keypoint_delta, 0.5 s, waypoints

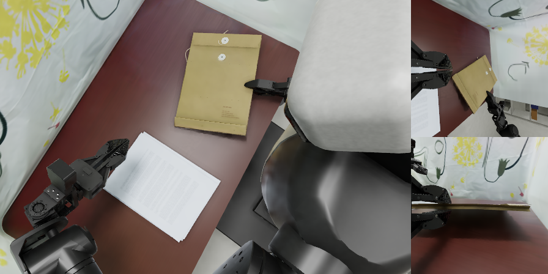R 136 857 319, -95 24 21, 24 97 -4, 11. L -210 736 118, 53 48 70, 80 0 -60, 0. Camera 920, 0 98 18, 100 0 0

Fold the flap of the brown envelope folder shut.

R486487503497528499543582491 L500500500
